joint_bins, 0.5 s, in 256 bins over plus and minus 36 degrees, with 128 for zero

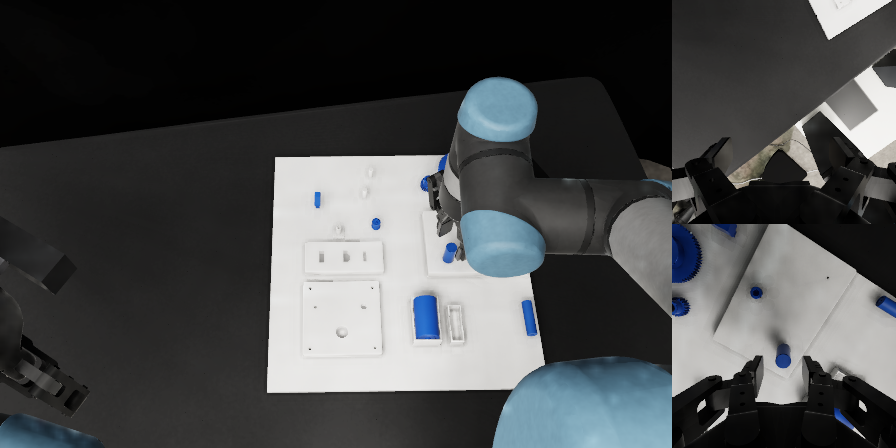R joints -193 -78 120 -132 -90 57, 497 -229 82, 0 0 -100, -94 -34 0, 36. L joints -204 -117 116 -90 -91 18, 330 249 317, 0 -2 -100, -66 -75 1, 85. Camera 116 16 900, 47 -9 -88, -20 -98 0

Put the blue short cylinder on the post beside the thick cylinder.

128 137 132 115 128 128 108 128 128 128 128 128 128 255
